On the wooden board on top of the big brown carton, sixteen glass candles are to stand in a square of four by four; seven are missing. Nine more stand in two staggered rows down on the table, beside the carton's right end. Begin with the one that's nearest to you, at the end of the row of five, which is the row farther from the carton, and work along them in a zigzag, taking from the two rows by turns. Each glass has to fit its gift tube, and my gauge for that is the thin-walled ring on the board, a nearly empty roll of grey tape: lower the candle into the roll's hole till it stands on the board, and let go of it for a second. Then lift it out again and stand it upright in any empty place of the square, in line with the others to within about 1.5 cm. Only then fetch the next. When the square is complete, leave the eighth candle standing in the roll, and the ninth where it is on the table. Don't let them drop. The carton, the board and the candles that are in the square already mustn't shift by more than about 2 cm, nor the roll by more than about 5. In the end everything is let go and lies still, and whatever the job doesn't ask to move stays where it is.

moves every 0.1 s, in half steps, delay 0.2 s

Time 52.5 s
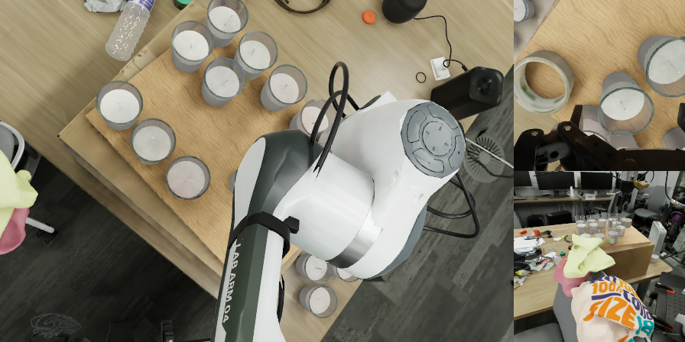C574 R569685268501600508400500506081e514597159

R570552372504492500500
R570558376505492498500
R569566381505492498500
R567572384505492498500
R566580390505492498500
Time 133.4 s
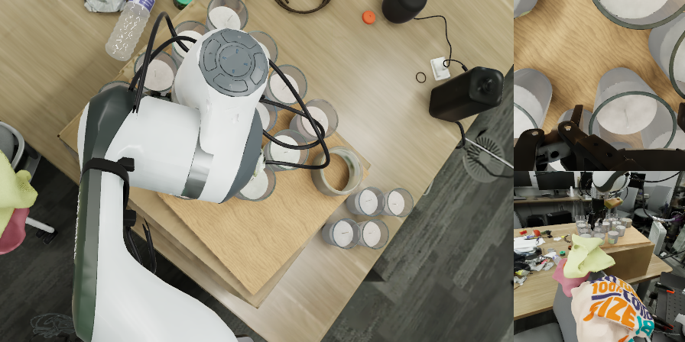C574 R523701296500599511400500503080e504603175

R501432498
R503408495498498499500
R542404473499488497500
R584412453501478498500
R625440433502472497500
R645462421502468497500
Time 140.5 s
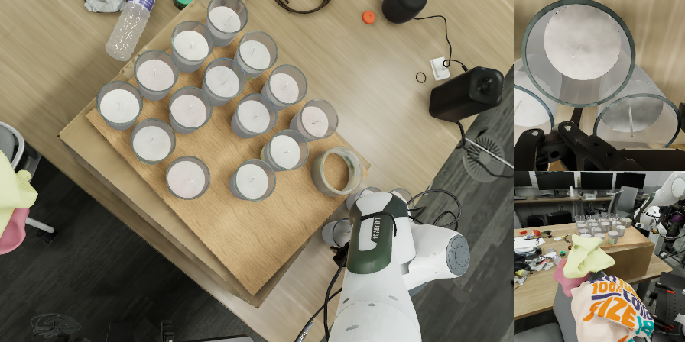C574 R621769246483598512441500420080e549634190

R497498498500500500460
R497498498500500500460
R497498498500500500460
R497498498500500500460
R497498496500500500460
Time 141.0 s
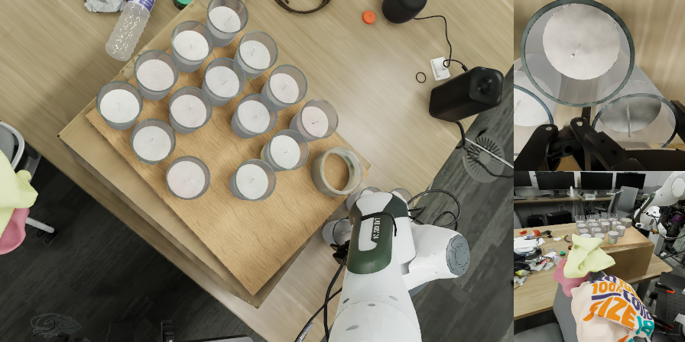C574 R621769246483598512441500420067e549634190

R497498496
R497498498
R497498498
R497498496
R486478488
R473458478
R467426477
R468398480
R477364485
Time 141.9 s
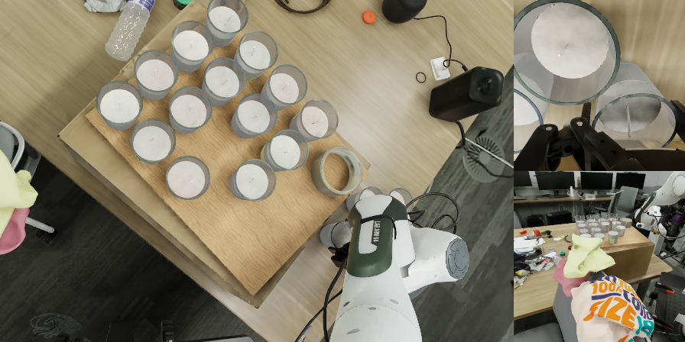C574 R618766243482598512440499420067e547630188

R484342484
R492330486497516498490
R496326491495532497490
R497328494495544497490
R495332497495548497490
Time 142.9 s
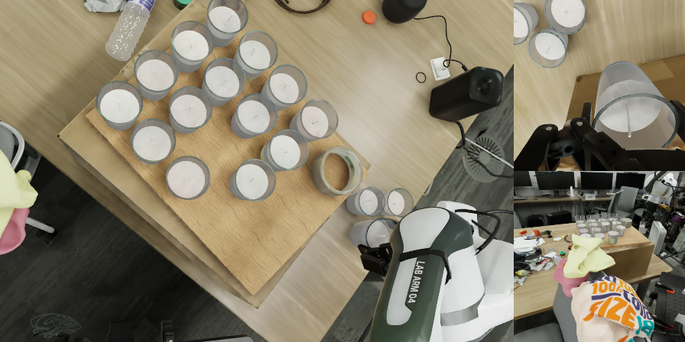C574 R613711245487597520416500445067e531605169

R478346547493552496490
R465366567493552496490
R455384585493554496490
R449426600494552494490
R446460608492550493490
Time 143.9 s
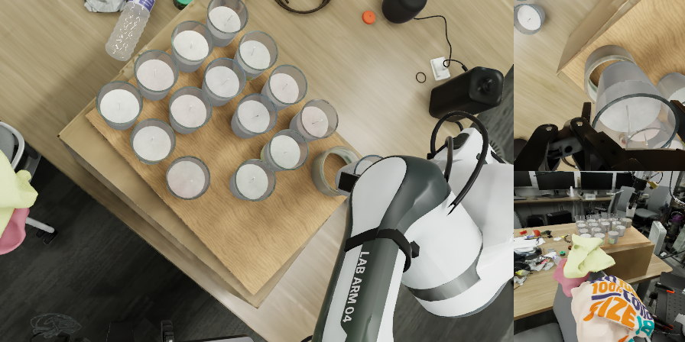C574 R590683271495597522400495498067e520599164

R521500523497508489490
R524492518497506489490
R524490518499506490490
R524490518499506490490
R524490518499506490490
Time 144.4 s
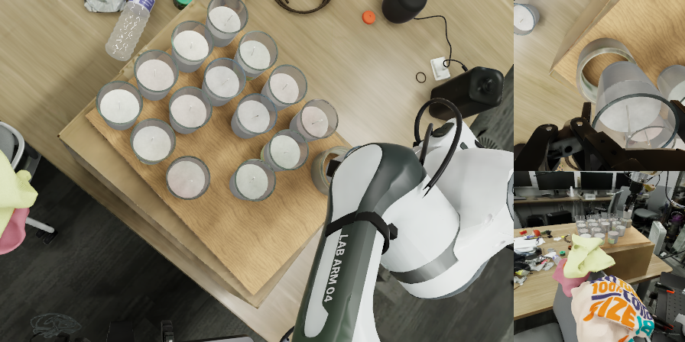C574 R589686273496598521400495500067e520600167

R521490516498504492490
R515494515498502495490
R510498510
R507502504
R505502498
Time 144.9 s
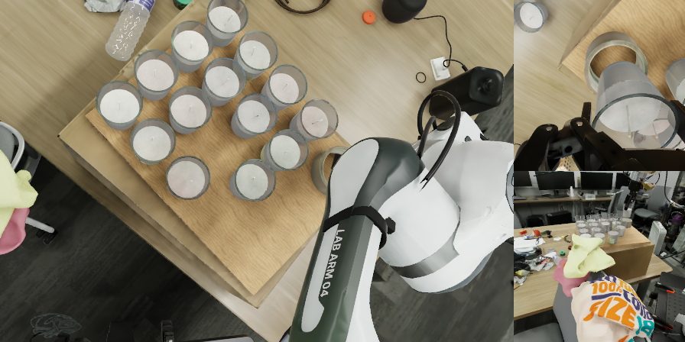C574 R592684275500598521400499503067e520601168

R503500495
R498498495
R497498496
R495498497
R495498497
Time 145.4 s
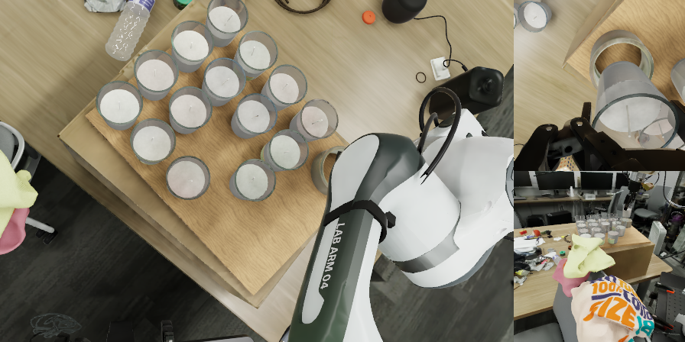C574 R593684275501598521400500503067e520602169

R495498497
R495498497
R496498495
R496498495
R497516498
R499532502
R499550502
R499566502
R500572504
R497570505
R496562507
R494552506
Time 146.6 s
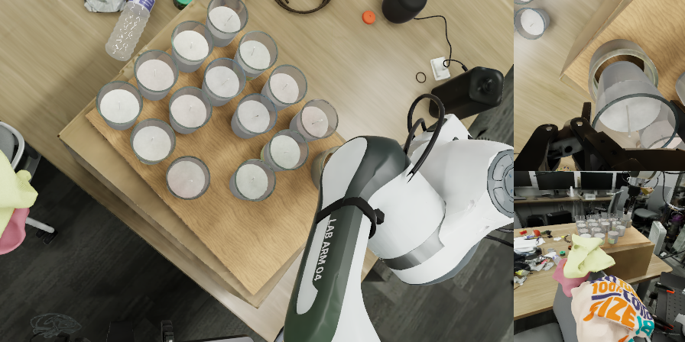C574 R593693274501598518400500503067e520602171

R494542506506498501490
R493534508506498501490
R495524509506498501490
R496518511506498501490
R496514511506498501490
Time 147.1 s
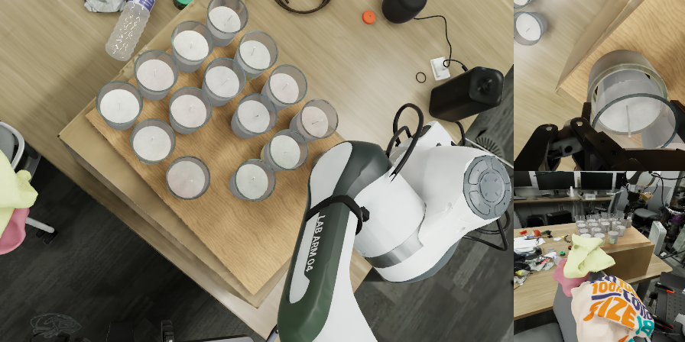C574 R593700273501598518400500503067e520603172

R496512511506500501490
R496512511506500501490
R496512511506500501490
R497510510
R499508506
R501504503
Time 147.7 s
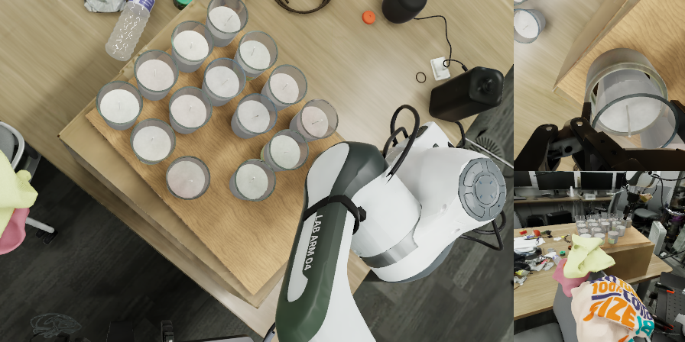C574 R592701274501598520400500503067e520603172

hold
hold
hold
hold
hold
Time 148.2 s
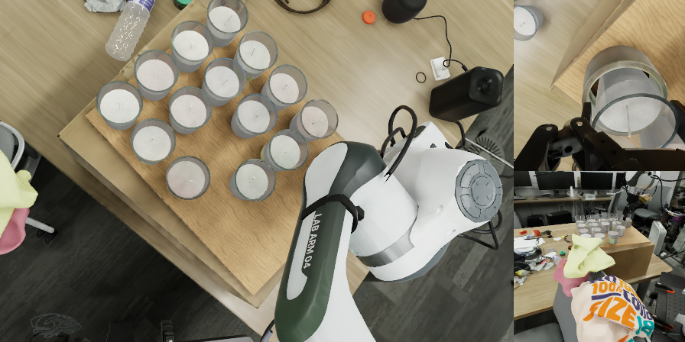C574 R592701275500598520400500503067e520603172

hold
R501500498500500500514
R499498497500500500514
R499498497500500500514
R499500497500500500509
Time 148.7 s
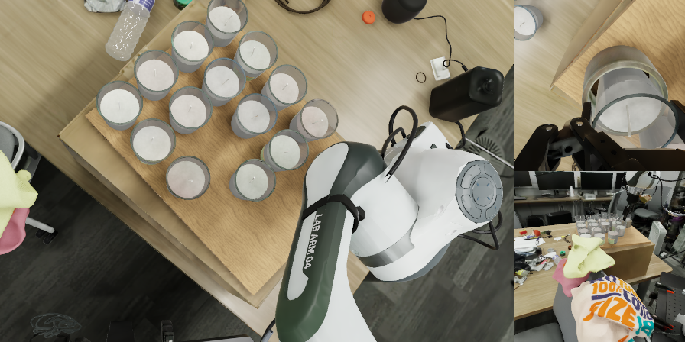C574 R592701275500598521400500503072e520603172

R496500495493498501500
R494500494487498499500
R494500494481498501500
R497500494477500501500
R502502497479502500500
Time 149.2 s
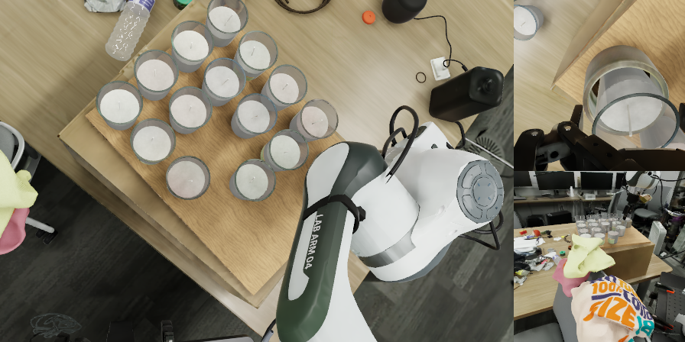C574 R591701274500598519400499502081e521603173

R505504498483504497500
R505506498486504497500
R506506497488504498500
R505504496490504497500
R505502496490504497500
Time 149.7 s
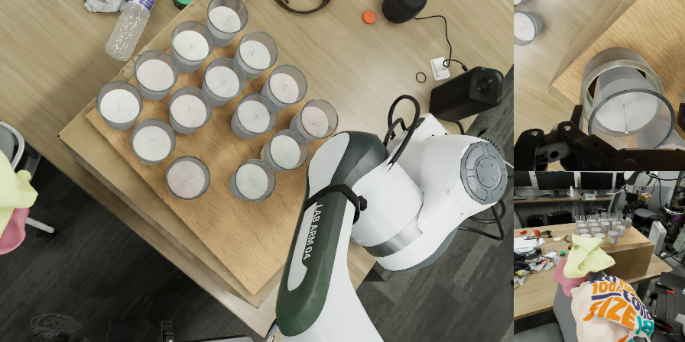C574 R591701275499599514400499501081e521605175

R503502495492504498500
R501502498494502499500
hold
hold
hold
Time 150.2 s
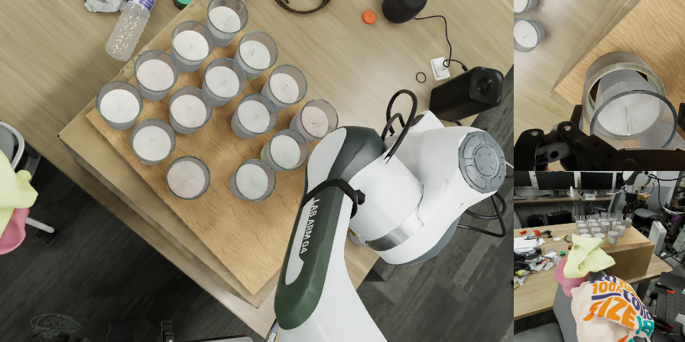C574 R592701274500599510400500502081e521605176

hold
hold
hold
hold
hold
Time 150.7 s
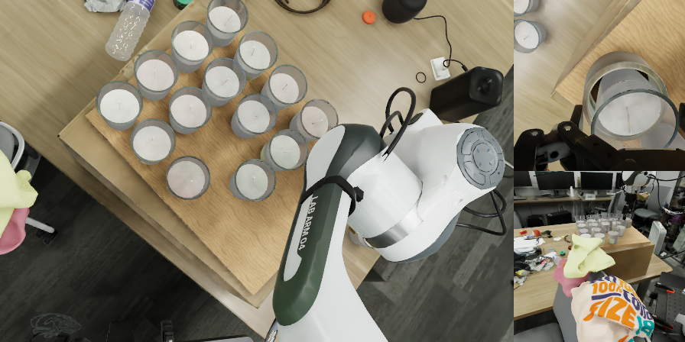C574 R592701274500600510400500503081e521606176

R498498499500500500460
R498498499500500500460
R498498499500500500460
R498498499500500500460
R498498499500500500460
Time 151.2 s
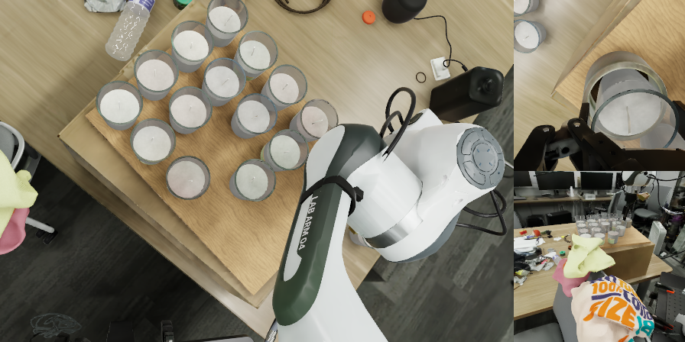C574 R592701274500600510400500503067e521606176

R498498499500500500460
R498498499500500500460
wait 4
R499478497
R497456496
R497426496
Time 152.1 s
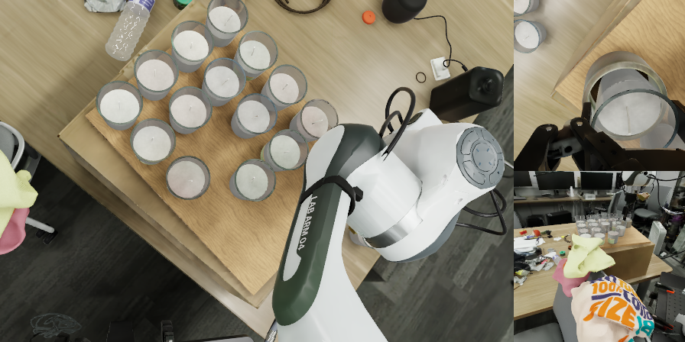C574 R592701274500600509400500502067e521605176

R498402499
R485376503
R471360507
R433376513
R401396520
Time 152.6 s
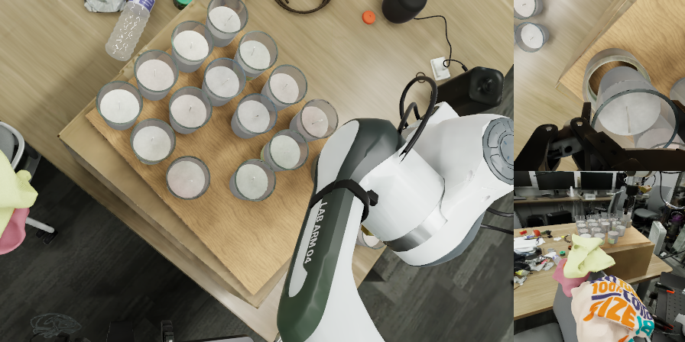C574 R590686273500600508400500503067e519603172

R374432524
R357460525
R351484524
R349500520
R356508515
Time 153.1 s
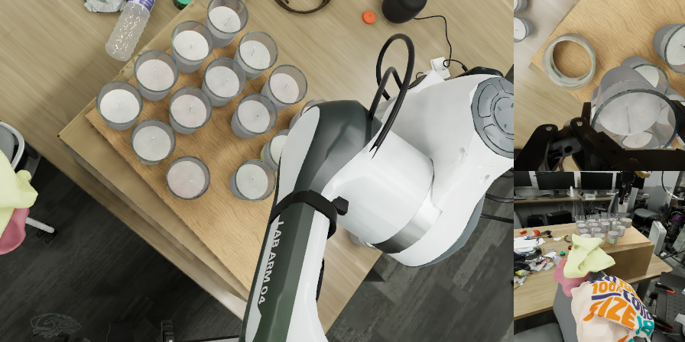C574 R568672278501600508400500503067e514599166

R366510514
R387510513507500499490
R405510511509500500490
R430508506509500500490
R448506503507500499490
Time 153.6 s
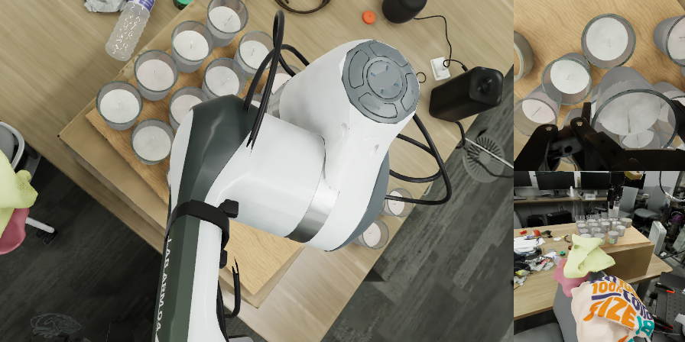C574 R543674281500600507400500503067e510597162

R471502502507498499490
R485498503507498499490
R493496505509498500490
R494494506507500499490
R494494506507500499490
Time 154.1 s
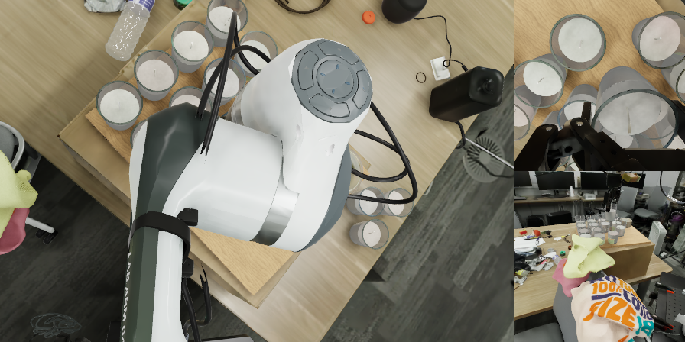C574 R537675281500600507400500503067e509597161

R494494506507500499490
R495496504507498499490
hold
hold
hold
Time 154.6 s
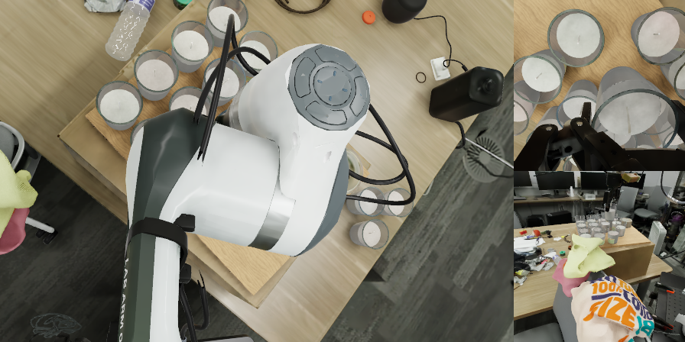C574 R536675282500599510400500502067e509596159

R504500500
R504502500
hold
hold
hold
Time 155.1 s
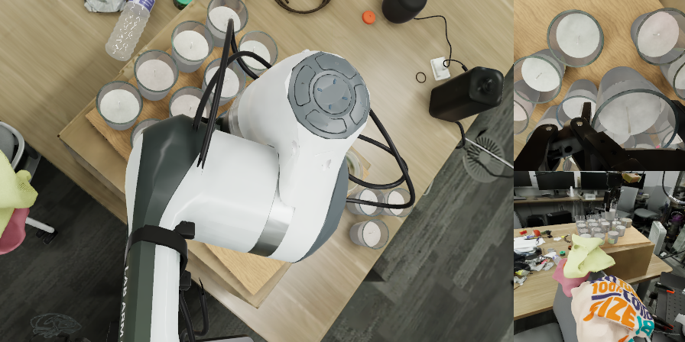C574 R537675281500599511400500503067e509596159

hold
R501518510
R503536515
R503554515
R502566513
R501570510
R501570507
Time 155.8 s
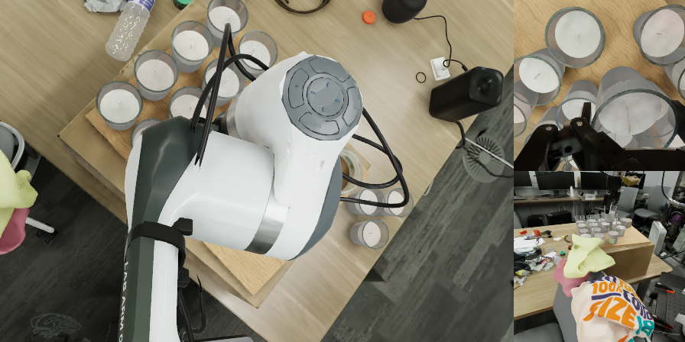C574 R537680282501599511400501503067e509596160

R499568506
R499566506
R498562503
R496560503
R496552500
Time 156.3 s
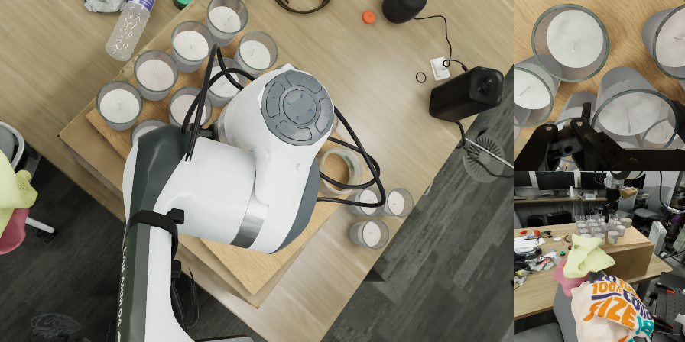C574 R537692282502599510400502503067e508597163

R496546500
R495536502
R495528502
R495518504501500507490
R494512506501500507490
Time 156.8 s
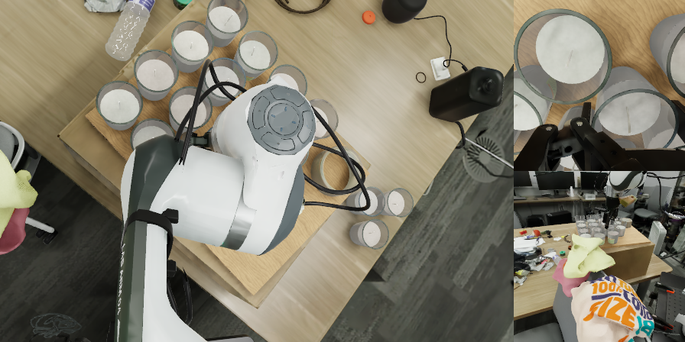C574 R537700281503599510400503503067e508598164

R496506507
R498506508
R496506507
R496506507
R498504508
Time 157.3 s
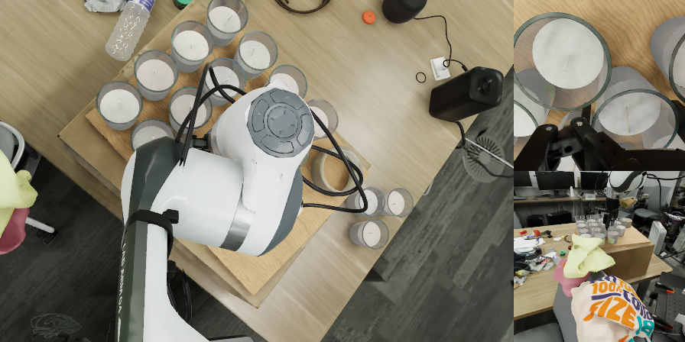C574 R537701281502599510400502503067e508598165

R501502507
R501502507
R499502506
R499502506
R500502504
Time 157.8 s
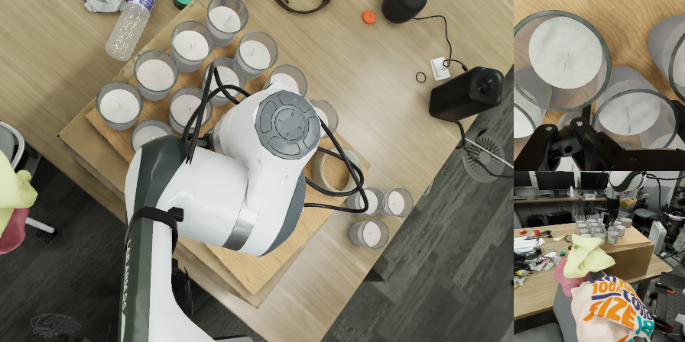C574 R537701281500599511400500503067e508598165

hold
hold
hold
hold
R499502497
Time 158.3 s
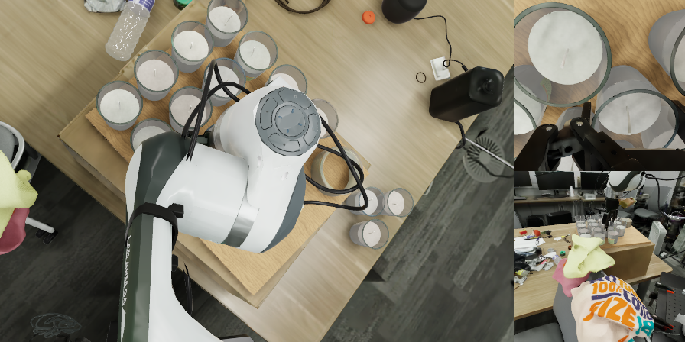C574 R537701282500599511400500503067e508598166

R499502497
R499502497
R499502497
R499502497498500499514
R499502497498500499514
R499502497498500499514
R499500497498500499509
R501496498
R502494497
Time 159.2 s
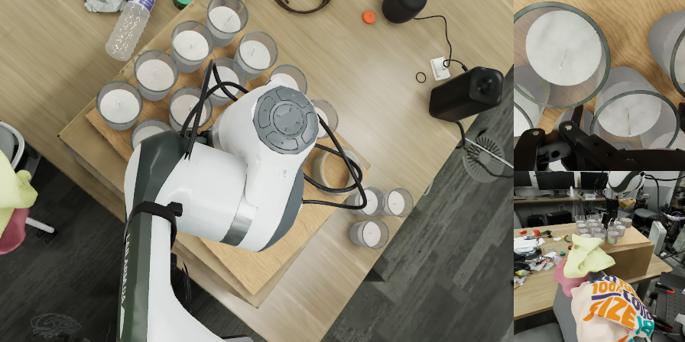C574 R536702282500600510400500502081e508599166

R502494497
R503494495
R503496495
R503496495
R502496497
R500496496
R500478496
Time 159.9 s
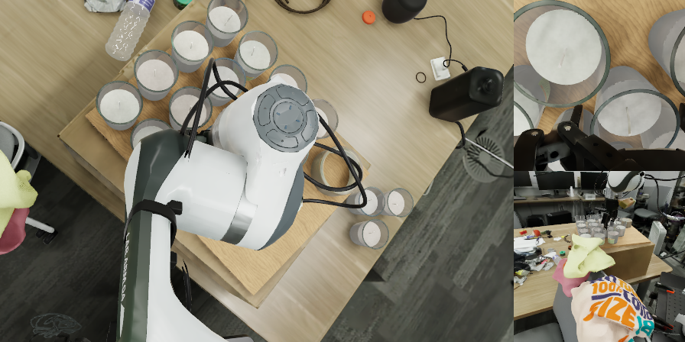C574 R537702282500600510400500502081e508598166

R499458493
R500432496
R499412497
R541418484
R581432470
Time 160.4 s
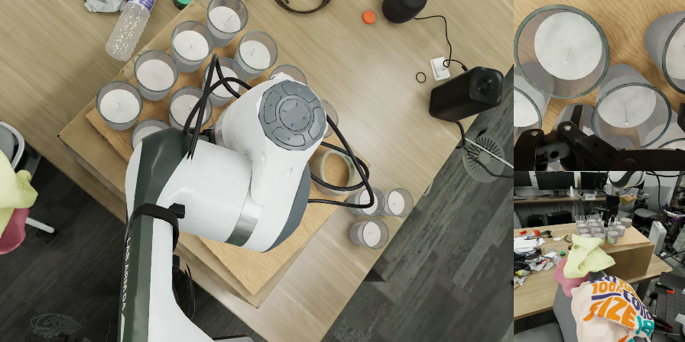C574 R537694282500600510400500502081e509598164

R622460458
R642482451
R651500452
R649508455
R644516459
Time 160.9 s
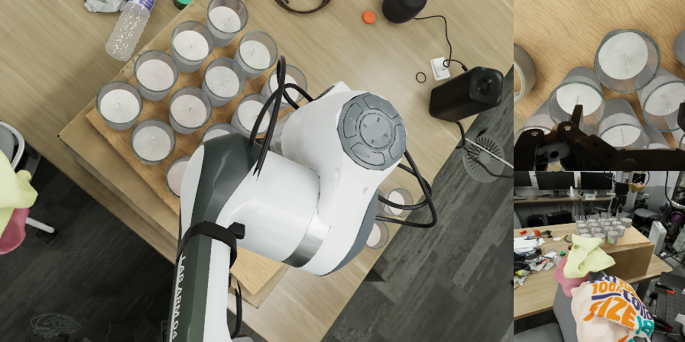C574 R557685274501600510400501504081e512596159

R641524465
R638534470
R641542474
R643552475
R643560477
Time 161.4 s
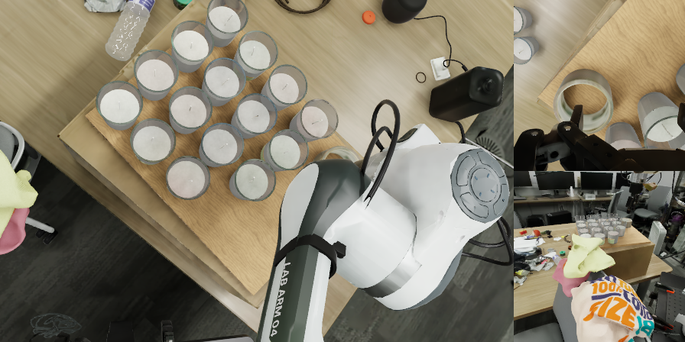C574 R585687263501600509400501504081e517598161

R644570480
R645578483
R643590486
R642598488
R636612491
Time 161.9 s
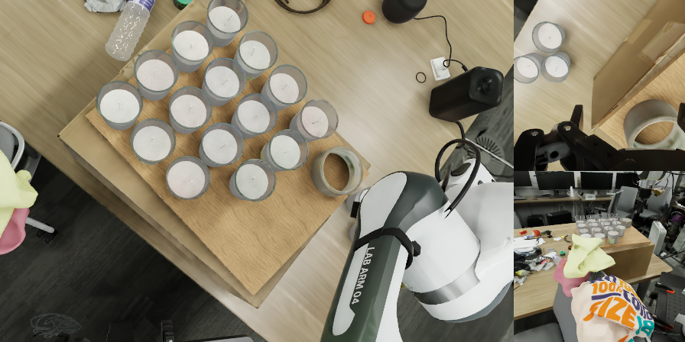C574 R610698253500600508400499504081e525604170

R630622493
R619634496
R610644500505498498500
R591654505505498498500
R580662508507498499500
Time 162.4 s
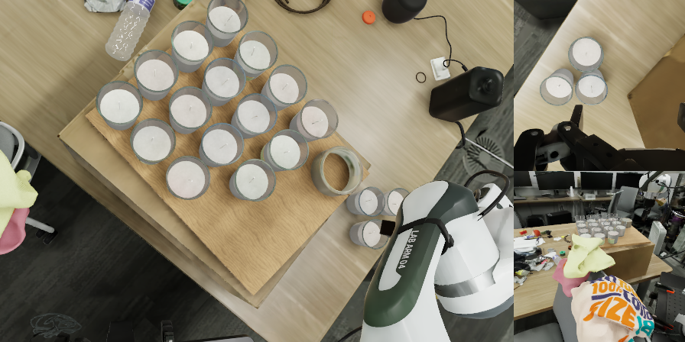C574 R630717247500600507400499503081e536614180

R560660511507498499500
R547656510507498499500
R531638510507500499500
R520620509508500498500
R508592507508500498500
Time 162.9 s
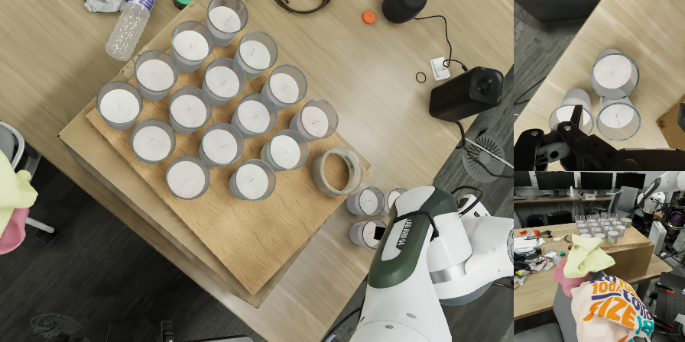C574 R639744245499600506400499503081e545627188

R501570503510500499500
R501544503509500500500
R503528502509502500500
R504518500509502500500
R506516501509502500500
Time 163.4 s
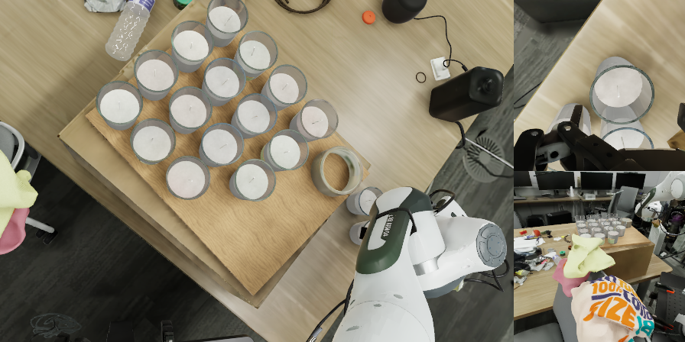C574 R638755245500600506400500502081e548633191

R505516503509502500500
R503516502509502500500
R503516499507502499500
R501512498
R498508499
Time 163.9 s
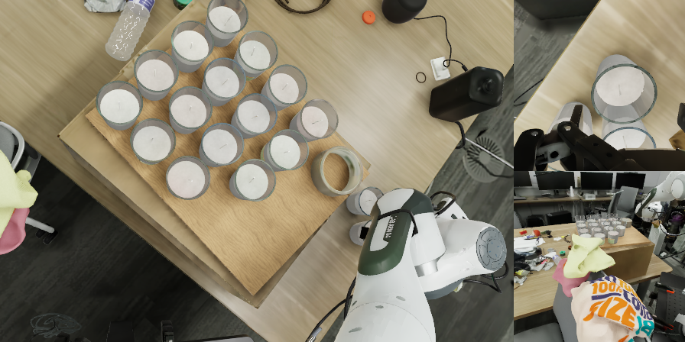C574 R639756246500600509400500503081e548634190

hold
hold
hold
hold
hold
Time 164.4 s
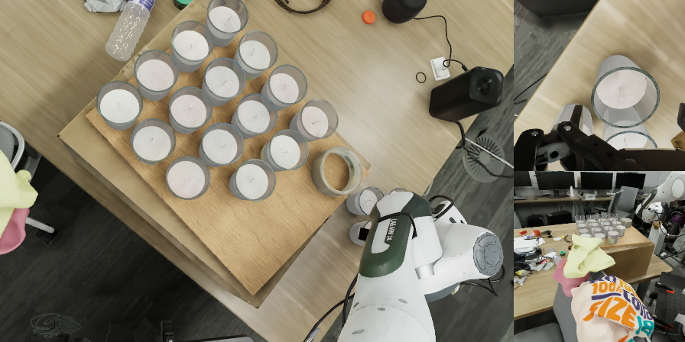C574 R639757246500599510400500503081e549634190

R506510501
R511524501
R511536501
R511546501
R510548503
R510546506
R509536505
